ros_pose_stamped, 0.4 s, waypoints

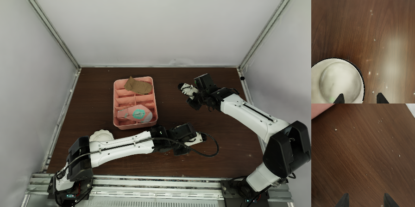R 411 -176 133, 48 26 -84, 77 -58 27, 45. L 180 -141 113, 15 -51 -85, -98 -17 -7, 40. Camera 2 -19 820, 48 3 -88, 2 -100 -2
right_pose: {position: {x: 0.4114, y: -0.1763, z: 0.1331}, orientation: {x: 0.841, y: 0.459, z: 0.285, w: 0.003}}
right_gripper: {position: 0.0450}
left_pose: {position: {x: 0.1795, y: -0.1406, z: 0.1129}, orientation: {x: 0.727, y: -0.628, z: 0.233, w: 0.151}}
left_gripper: {position: 0.0400}

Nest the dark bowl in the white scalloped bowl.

right_pose: {position: {x: 0.4098, y: -0.1748, z: 0.1333}, orientation: {x: 0.841, y: 0.462, z: 0.284, w: 0.001}}
right_gripper: {position: 0.0456}
left_pose: {position: {x: 0.1811, y: -0.1403, z: 0.1116}, orientation: {x: 0.730, y: -0.626, z: 0.229, w: 0.149}}
left_gripper: {position: 0.0396}
